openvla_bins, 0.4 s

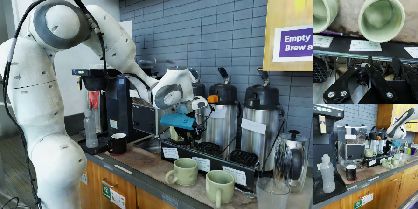R 150 166 897, 22 87 43, -80 -9 59, 41. Camera 498, -2 -98 -19

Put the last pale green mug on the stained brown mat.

120 95 158 130 171 132 123
